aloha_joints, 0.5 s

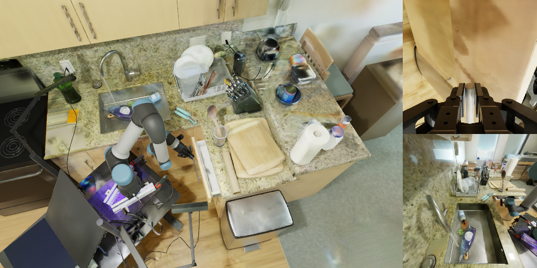R joints -200 -50 142 -214 -124 -76, 427 -162 -77, 23 -68 -69, 62 -45 64, 11. Camera -133 -725 1592, 39 32 -86, 64 -77 0
[-3.494, -0.877, 2.473, -3.742, -2.169, -1.322, 0.13]

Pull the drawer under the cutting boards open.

[-3.453, -0.879, 2.574, -3.814, -2.191, -1.278, 0.00]
